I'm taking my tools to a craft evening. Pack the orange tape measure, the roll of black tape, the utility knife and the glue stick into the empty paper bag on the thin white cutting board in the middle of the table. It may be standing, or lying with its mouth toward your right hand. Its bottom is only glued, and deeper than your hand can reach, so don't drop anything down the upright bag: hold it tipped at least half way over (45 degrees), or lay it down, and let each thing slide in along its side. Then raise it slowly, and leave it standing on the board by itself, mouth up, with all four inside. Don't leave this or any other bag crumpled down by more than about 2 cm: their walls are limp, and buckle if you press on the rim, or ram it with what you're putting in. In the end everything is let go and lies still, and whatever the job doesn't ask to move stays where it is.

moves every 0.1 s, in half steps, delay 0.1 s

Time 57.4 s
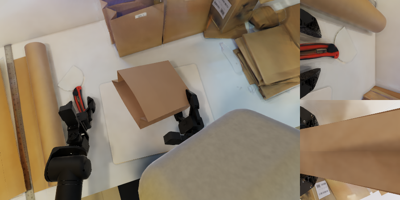C575 R531707311482527595548419532069e607651209 L421723310476553581596500528066e444653179

L501500502500500500460
L502500500500500500460
L502500500500500500460
L502500500500500500460
L502498500
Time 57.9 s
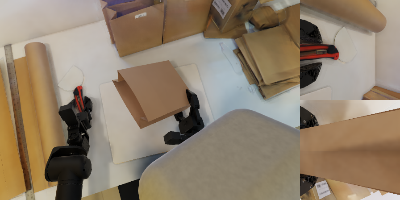C575 R531707311482527595548419532069e607651210 L421723310476553581596500528044e444654179

L502494500
L500486500
L500480500
L494484499
L494484500
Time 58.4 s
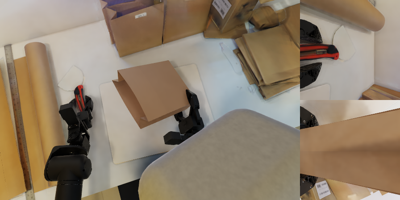C575 R531707311482527595548419532069e607651210 L422720311477553581596500527044e444653178

L494486499
L494482499
Re505500512 L492488498
Re507500512 L494488499
L494488499
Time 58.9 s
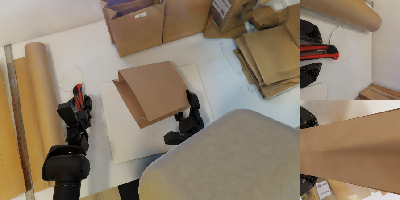C575 R531707311482527595548419532069e608651211 L422718311477553581596500527044e443653177

L494488499
L494488499
L495490497
L494492499
L494492499
